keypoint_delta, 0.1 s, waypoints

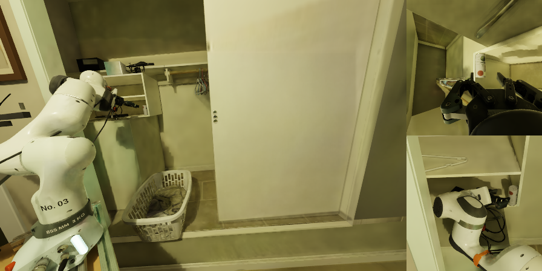R -598 -44 1172, 70 38 60, -65 1 76, 68. Camera 861, -2 23 97, 100 8 0

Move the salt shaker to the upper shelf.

R513507510496502505501501497
